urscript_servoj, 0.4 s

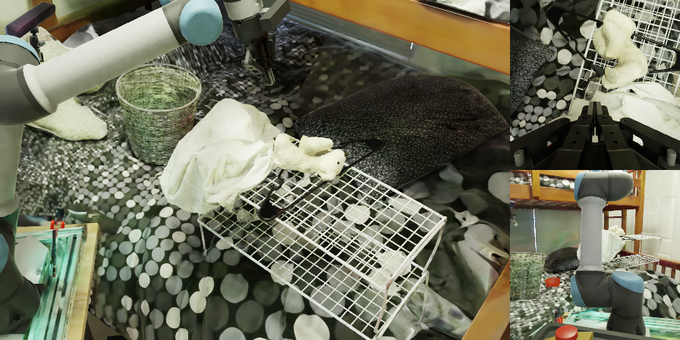R joints -163 -68 49 -86 -98 41, 634 291 569, 30 -6 -95, -42 -90 -7, 1. Camera 614 -713 1168, -1 75 -66, 100 1 0
servoj([-2.8530, -1.1888, 0.8523, -1.5072, -1.7161, 0.7201])
rq_move(252)

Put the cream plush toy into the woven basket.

servoj([-2.8838, -1.1490, 0.7987, -1.4698, -1.7041, 0.7034])
rq_move(129)
